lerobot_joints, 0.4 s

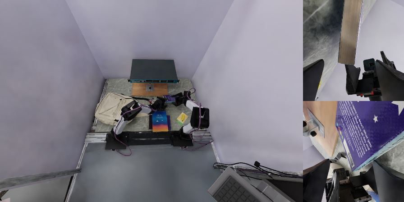R joints -6 88 45 -8 -23 68, 364 -247 93, 62 34 -71, -66 -27 -70, 70. L joints -56 127 71 29 -14 -115, 342 -181 72, 69 -58 -44, 52 -3 86, 84. Camera -180 12 975, 51 -3 -86, -2 -100 3
{"right_j1.pos": -6.3, "right_j2.pos": 87.7, "right_j3.pos": 44.5, "right_j4.pos": -8.0, "right_j5.pos": -23.3, "right_j6.pos": 68.1, "right_grip.pos": 80, "left_j1.pos": -55.9, "left_j2.pos": 127.1, "left_j3.pos": 71.4, "left_j4.pos": 28.9, "left_j5.pos": -14.5, "left_j6.pos": -115.0, "left_grip.pos": 96}

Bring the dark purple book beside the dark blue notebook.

{"right_j1.pos": -5.9, "right_j2.pos": 86.5, "right_j3.pos": 46.4, "right_j4.pos": -4.5, "right_j5.pos": -22.8, "right_j6.pos": 68.3, "right_grip.pos": 80, "left_j1.pos": -54.6, "left_j2.pos": 136.3, "left_j3.pos": 83.8, "left_j4.pos": 26.2, "left_j5.pos": -13.2, "left_j6.pos": -114.3, "left_grip.pos": 96}
